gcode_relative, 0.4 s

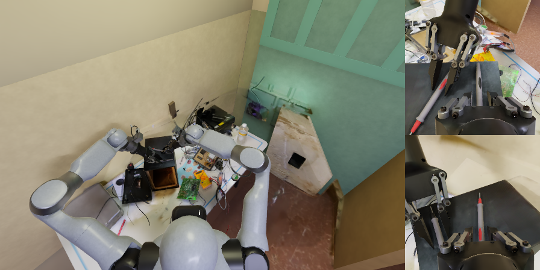R 603 182 274, 21 69 -69, 96 -29 0, 27. L 529 186 273, 9 -61 -79, -99 -14 0, 28. Camera -116 -17 1161, 69 -4 -72, -4 -100 2

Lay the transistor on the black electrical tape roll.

T1 G91 G1 X-6.8 Y-9.8 Z31.1 A-0.2 B0.1 C0.0 S28.0
T2 G91 G1 X-4.0 Y7.0 Z26.8 A0.0 B0.1 C0.1 S28.4
